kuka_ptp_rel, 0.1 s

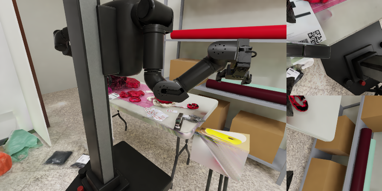R joints 3 -7 -48 -129 32 47 93, 374 -456 247, 76 28 -59, 35 -94 0, 92. L joints 60 42 38 -110 -19 -39 -78, 80 394 77, -16 -39 -91, -93 37 0, 92. Camera -487 -668 468, 65 67 -36, 72 -70 0

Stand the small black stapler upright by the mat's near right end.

L: PTP_REL {A1 -0.79, A2 0.20, A3 -1.44, A4 0.85, A5 -0.94, A6 -0.38, A7 0.78}
L: GRIP(92.4)
